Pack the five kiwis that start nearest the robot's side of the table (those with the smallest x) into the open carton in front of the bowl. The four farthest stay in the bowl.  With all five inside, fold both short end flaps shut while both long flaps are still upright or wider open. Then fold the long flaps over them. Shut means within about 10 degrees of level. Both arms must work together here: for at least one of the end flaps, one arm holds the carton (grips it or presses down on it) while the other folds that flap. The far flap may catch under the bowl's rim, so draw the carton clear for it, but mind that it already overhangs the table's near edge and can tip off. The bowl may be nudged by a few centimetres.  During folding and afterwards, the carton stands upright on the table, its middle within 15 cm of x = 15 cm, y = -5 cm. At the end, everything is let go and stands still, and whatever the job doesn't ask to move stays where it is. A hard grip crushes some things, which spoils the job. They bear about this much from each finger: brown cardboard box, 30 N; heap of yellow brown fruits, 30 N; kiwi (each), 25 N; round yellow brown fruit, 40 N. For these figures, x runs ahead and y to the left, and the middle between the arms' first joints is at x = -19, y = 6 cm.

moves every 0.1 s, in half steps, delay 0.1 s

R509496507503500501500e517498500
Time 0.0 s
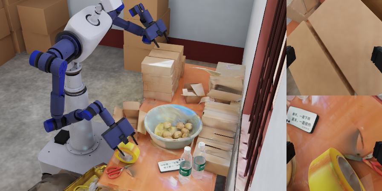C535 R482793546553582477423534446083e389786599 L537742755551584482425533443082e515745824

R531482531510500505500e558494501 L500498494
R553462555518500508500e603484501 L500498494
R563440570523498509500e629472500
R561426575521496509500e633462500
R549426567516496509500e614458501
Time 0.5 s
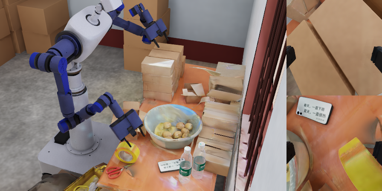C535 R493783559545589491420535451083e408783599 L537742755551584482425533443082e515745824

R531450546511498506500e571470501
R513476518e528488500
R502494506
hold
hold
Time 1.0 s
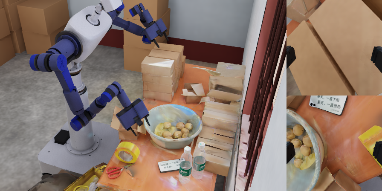C535 R497777565543590495420535452083e421777600 L537742755551584482425533443082e515745824

hold
R507502506e503498503
R526508518504498505500e516490509
R548516537508496510500e535480514
R569520557509492512500e547472523
R580522574506488517500e556462530
R584522590503486520500e562454532
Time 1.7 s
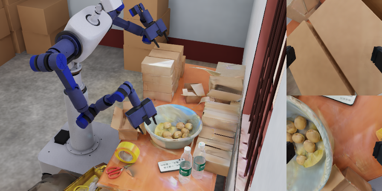C535 R509781575535594502419531450083e428773604 L537742755551584482425533443082e515745824

R584514601497484520500e563448536
R574508602491482521500e559446535
R563500598486480518500e553446533
R553496587482482515500e546448532
R539492569481486512500e536456527
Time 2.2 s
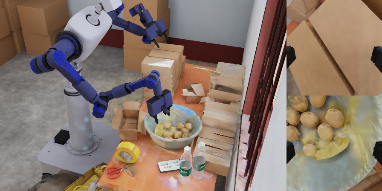C535 R529784602515599497424509435083e444759613 L537742755551584482425533443082e515745824

R528492549484488508500e525466520
R517494528489492504500e515480511
R506496510e504494505
hold
hold
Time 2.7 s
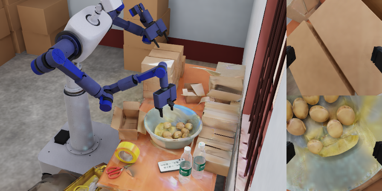C535 R533783609511599489428500430083e449753616 L537742755551584482425533443082e515745824

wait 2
R503500503501500497500e500502494
R514504509500498494500e500506478
R525514516497496493500e503506458
R529524519497496493500e505506440
R525538516499498492500e504506426
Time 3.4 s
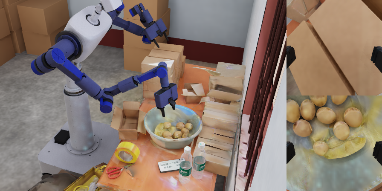C535 R538786613517598489429504429083e449754607 L537742755551584482425533443082e515745824

R515554511e502506416
R501568502500502500500e499500408
R487574488501506504500e498496411
R477574474503510507500e496492416
R473568468501512508500e496490427
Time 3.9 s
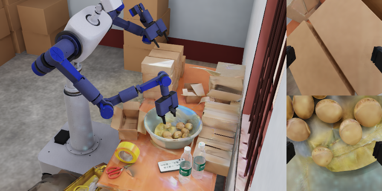C535 R538802614517598490427505432083e449754588 L537742755551584482425533443082e515745824

R476554471500510506500e496490444
R485534478500506504500e498494467
R494510490e500498489
hold
hold
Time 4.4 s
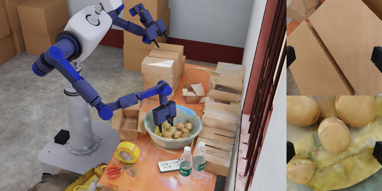C535 R534812608512599489422502437083e448753577 L537742755551584482425533443082e515745824

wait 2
R502510499500500500495
R504522499500500500495
R502524499502500499491
R501524497502500499492
R501524497501500502495
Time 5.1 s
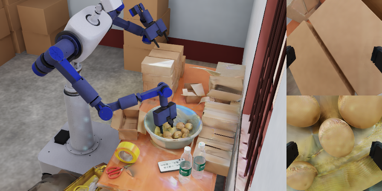C535 R535816608513599490422503437073e448753578 L537742755551584482425533443082e515745824

R502524499
R503524497
R503524497
R500514500
R500512500
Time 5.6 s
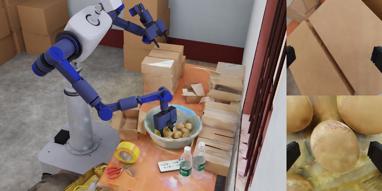C535 R535822607511599490422502437071e447754579 L537742755551584482425533443082e515745824

R503516497
R501514497
R500506500500500500495
R500502500500500500495
R500500500500500500491
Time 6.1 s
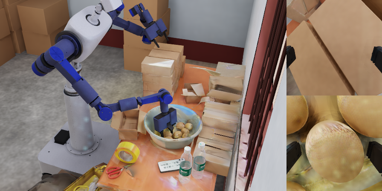C535 R535824607512599490422502437068e447754579 L537742755551584482425533443082e515745824

R500500500500500500491
R500500500500500500491
R500500500500500500491
R500500500500500500491
R500500500500500500491
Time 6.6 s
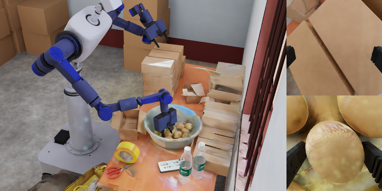C535 R535824607512599490422502437052e447754579 L537742755551584482425533443082e515745824

R500500500500500500491
R500500500500500500491
R500500500500500500495
R500500500500500500495
R500488500500500500495
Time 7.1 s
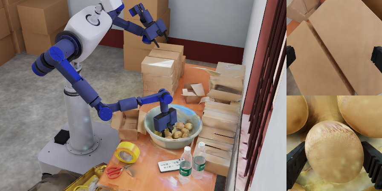C535 R535824607512599490422502437050e447754579 L537742755551584482425533443082e515745824

R498476501500500500505
R500484500
R501484502
R499476503
R500484500
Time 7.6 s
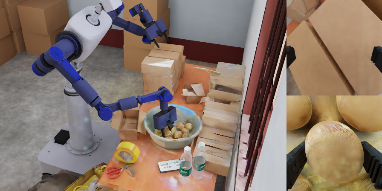C535 R535820608511599490422502437050e448754579 L537742755551584482425533443082e515745824

R498484501
R498476501
R500484500
hold
hold
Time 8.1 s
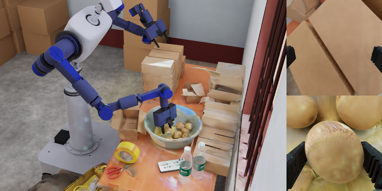C535 R534816608511599490422502437050e448753577 L537742755551584482425533443082e515745824

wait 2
R499490503499496498500e500498494
R490466508497490497500e500492478
R476438516494480496500e500484461
R455422522492470495500e498478445
R424420520488464496500e495472431
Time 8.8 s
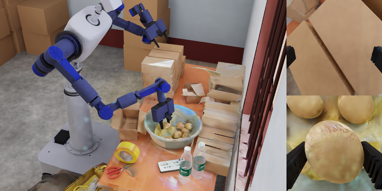C535 R529804611516598488432502426050e448749570 L537742755551584482425533443082e515745824

R401432515485460501500e494468429
R384448506485458506500e493464432
R385464495484464508500e492466439
R401476489486472508500e494474455
R438486489491482505500e494484472
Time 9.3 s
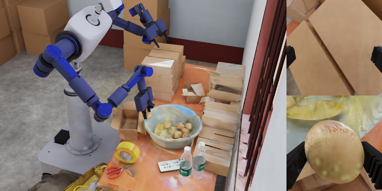C535 R501790613517597481461489408050e447742555 L537742755551584482425533443082e515745824

R476496494496494501500e498494490
hold
hold
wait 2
R482518505495492504500e500500500
R439558513487472511500e497500497
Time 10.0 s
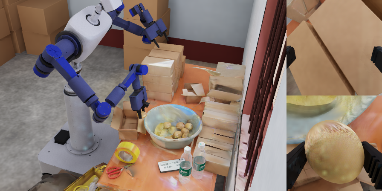C535 R496791612516596479466485407050e446741552 L537742755551584482425533443082e515745824

R406584512483460517500e495498493
R420568505486470514500e498498494
R466526500494488507500e499498498
R494504500
hold
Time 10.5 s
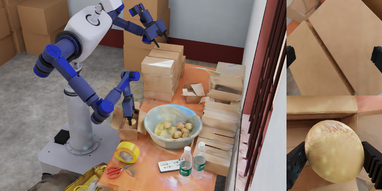C535 R481804614511596473488474404050e445741551 L537742755551584482425533443082e515745824

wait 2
R501510497
R501522497
R501526497
R500526500
R500526500
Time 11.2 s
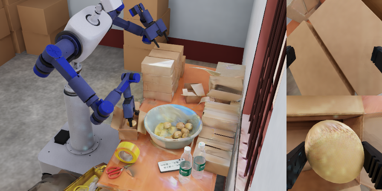C535 R482808614512596473488475404050e444742552 L537742755551584482425533443082e515745824

R500526500
R499524498
R499526498
R500526500
R500526500
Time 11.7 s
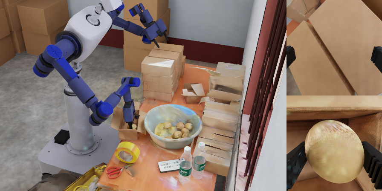C535 R482815614512596473488474404050e443744552 L537742755551584482425533443082e515745824

R500524500
R500526500
R505524496
R511520496
R507510497499500498514
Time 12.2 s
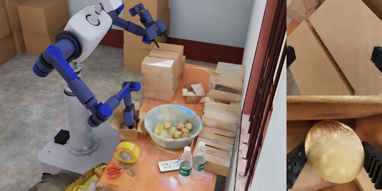C535 R483822613512596473488474404050e441746552 L537742755551584482425533443082e515745824

R502502499499500498506
hold
hold
hold
hold
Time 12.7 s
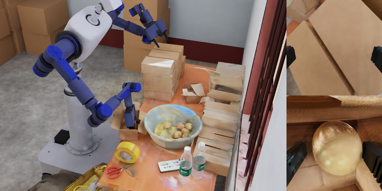C535 R484822612512595472487474404057e441746552 L537742755551584482425533443082e515745824

hold
R500490500
R500480500
R498476501
R500474500
R500476500
R498476501
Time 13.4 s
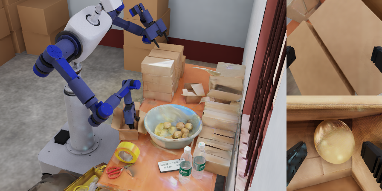C535 R483817613512595472488474404057e442745552 L537742755551584482425533443082e515745824

R497476499
R497476499
R498474501
R498474501
R500476500500500500507
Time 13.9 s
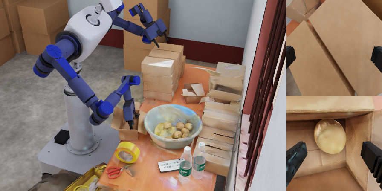C535 R482810613512595473488474404057e444742551 L537742755551584482425533443082e515745824

R500476500500500500507
R500486500
hold
hold
hold
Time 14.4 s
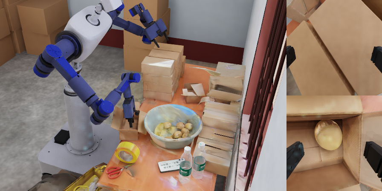C535 R482807613512595473488474404063e445739550 L537742755551584482425533443082e515745824

R512492498503496501500e502492495
R540470493508490503500e509474486
R569444491512486504500e517454478
R584426489515482501500e520444475
R580424491515484499500e517446478
R554446494510490498500e512464487
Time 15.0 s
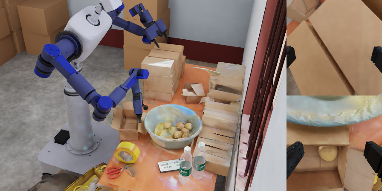C535 R497794612513598484501483401063e448732547 L537742755551584482425533443082e515745824

R519478499e504486494
R504496499
hold
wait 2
R507504502502498499500e500500500
R526516507506494498500e499504503
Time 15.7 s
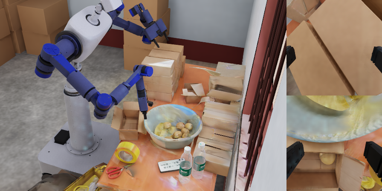C535 R502789611515598488504487401063e449728545 L537742755551584482425533443082e515745824

R550530513509488496500e500506504
R570540514515486494500e500508504
R588546511518484491500e497512503
R601552500517482487500e496514506
R603552490513482482500e496514506
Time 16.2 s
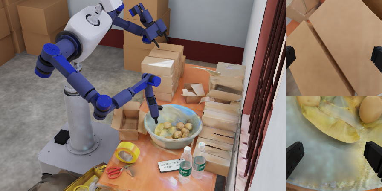C535 R523800613522597503519499402063e448730546 L537742755551584482425533443082e515745824

R602550480510484481500e496512506
R593544473507486480500e498512505
R578536468504490481500e496510501
R557528470501492487500e497508503
R531516482501496491500e498504501
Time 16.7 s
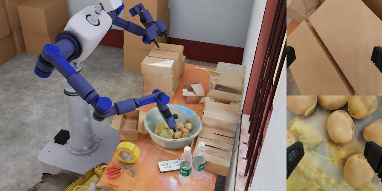C535 R546811606537592512532499405063e448733547 L537742755551584482425533443082e515745824

R510506494e498502501
hold
hold
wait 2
R503510503
R507520506
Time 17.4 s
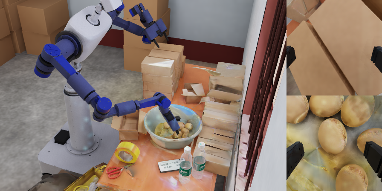C535 R547813606539591513532499405063e448734548 L537742755551584482425533443082e515745824

R507522506500500500495
R508522505500500500495
R508524505500500500493
R508522505500500500495
R508522505
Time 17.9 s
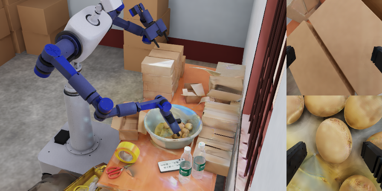C535 R549819607539591513533499405056e449736552 L537742755551584482425533443082e515745824

R508522505
R505512502
R504512500
R507516502
R506514504
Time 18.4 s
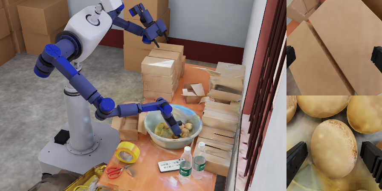C535 R551823607539591513533499405056e449738555 L537742755551584482425533443082e515745824

R503506503500500500495
R500500500500500500495
R499500498500500500491
R500500500500500500491
R500500500500500500491
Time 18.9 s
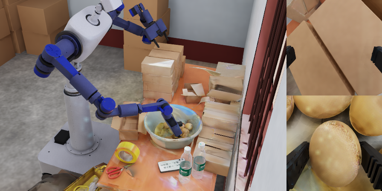C535 R552824608539591513533499405047e450738556 L537742755551584482425533443082e515745824

R500500500500500500491
R500500500500500500491
R500500500500500500495
R500500500500500500495
R497488499500500500495
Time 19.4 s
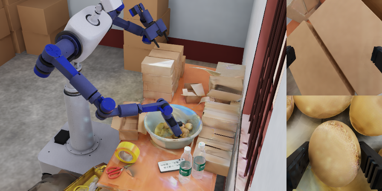C535 R552824608539591513533499405044e450738556 L537742755551584482425533443082e515745824

R495476498500500500505
R495474498
R497474497
R495474498
R495474498
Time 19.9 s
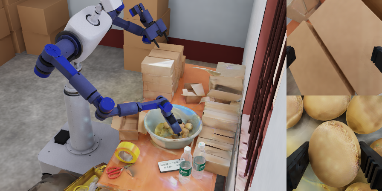C535 R550818607539591513533499405044e449736553 L537742755551584482425533443082e515745824

R497484499
R499496498
hold
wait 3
R494494507501502502500e502498499
R475480518505506507500e500494494
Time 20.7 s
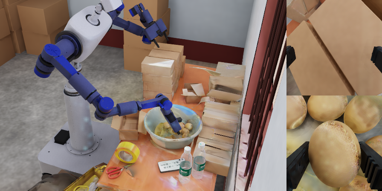C535 R549815608538592513532500405044e449734551 L537742755551584482425533443082e515745824

R450464532509508512500e497492486
R427452539509512518500e495488481
R407440542508516521500e493484477
R390434536506516521500e490484474
R380434527502516523500e489482472
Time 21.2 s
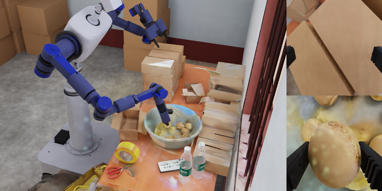C535 R527801618524596516518512402044e448731546 L537742755551584482425533443082e515745824

R377440515498514522500e491482476
R381446503495512519500e491484476
R397454494493512515500e490486480
R421466490492510512500e494488485
R454480492493504505500e496492491
